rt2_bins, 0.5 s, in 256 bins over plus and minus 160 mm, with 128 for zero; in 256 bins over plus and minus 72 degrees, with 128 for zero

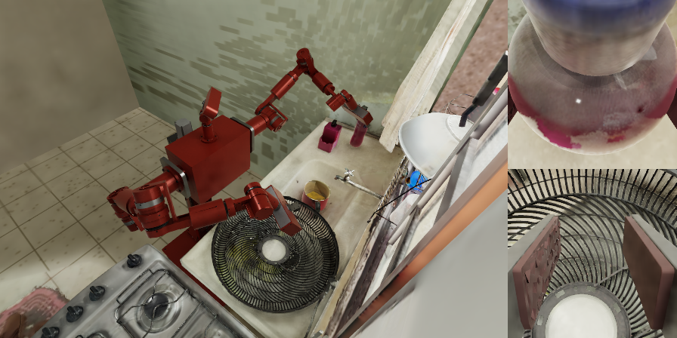R 497 17 191, 27 51 -82, 89 -46 1, 32. L 384 784 181, 21 64 -74, 95 -31 0, 62. Base. Head 42 34. Camera 739 -484 997, -48 52 -71, 74 68 0

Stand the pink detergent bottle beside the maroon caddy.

0 128 128 128 128 128 128 169 46 152 122 129 128 166 195 128 128 128 128 128
